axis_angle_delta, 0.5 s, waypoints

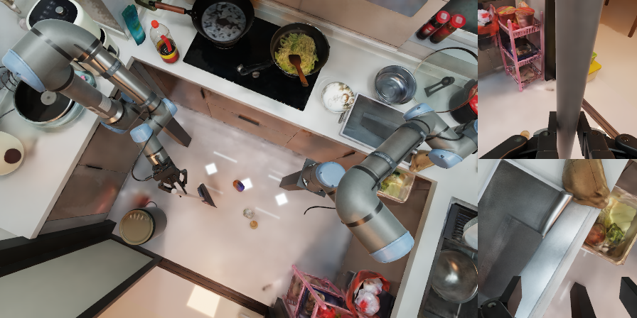R 273 -809 1069, 12 -15 -98, -89 -46 -4, 88. L -333 80 1045, -52 -66 -55, -81 58 7, 21. Camera -243 -147 2030, 14 6 -99, 40 -92 0

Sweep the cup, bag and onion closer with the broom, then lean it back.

right position: -9.4 -8.1 -7.3; rotation: 0.28 0.14 -0.95 26.8
left position: -10.1 15.6 -1.6; rotation: -0.22 -0.24 -0.94 15.9; gripper: 0.0
